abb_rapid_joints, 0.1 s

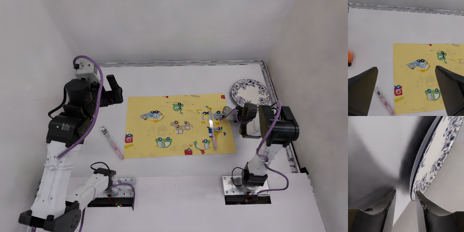R joints -5 107 27 44 7 -85, 383 -395 22, 79 -20 -58, 57 -12 81, 29. L joints -12 53 75 -43 -8 -13, 279 257 375, 93 -7 -37, -1 -99 16, 91. Camera -159 16 960, 49 0 -87, -2 -100 -1
T_ROB_R: MoveAbsJ [-4.9,106.9,26.7,44.5,7.1,-85.5], vmax, fine, tool0;
T_ROB_R: g_MoveTo 29.2;
T_ROB_L: MoveAbsJ [-12.4,52.9,74.6,-42.9,-8.1,-12.6], vmax, fine, tool0;
T_ROB_L: g_MoveTo 91.0;

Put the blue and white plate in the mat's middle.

T_ROB_R: MoveAbsJ [-5.3,110.9,31.3,45.3,6.7,-85.6], vmax, fine, tool0;
T_ROB_R: g_MoveTo 23.3;
